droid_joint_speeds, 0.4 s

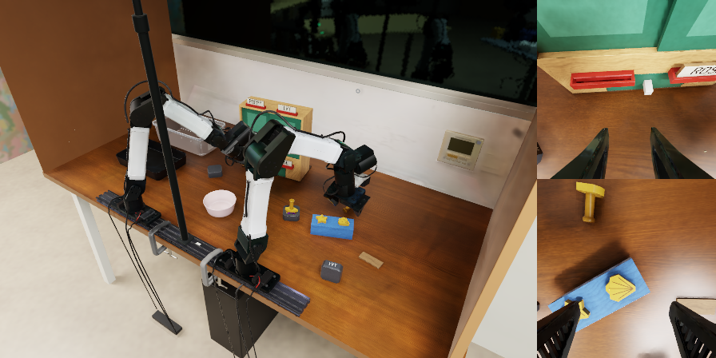R joints -28 98 71 -48 -5 -20, 336 -407 117, 28 -4 -96, -12 -99 1, 81. L joints -38 105 63 -9 -30 -32, 403 32 112, 73 4 -68, 7 -100 2, 37. Camera -598 -742 901, 67 47 -57, 57 -82 -1

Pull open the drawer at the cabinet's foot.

[0.00, 0.01, 0.01, -0.01, 0.00, 0.00, 0.13, -0.08, 0.34, 0.05, 0.45, -0.20, 0.01, 0.61]
